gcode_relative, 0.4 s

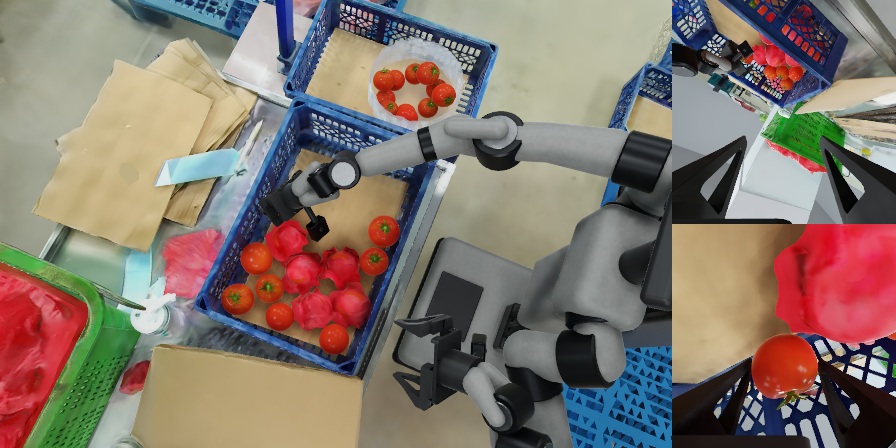R 630 56 281, 49 8 -87, 34 90 27, 80. L 279 266 552, 78 1 -63, -35 83 -43, 89. Camera 366 327 1448, 10 -23 -97, -92 -40 0

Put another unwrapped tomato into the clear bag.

T1 G91 G1 X0.5 Y-1.6 Z1.0 A-0.2 B-0.2 C0.0 S74.8
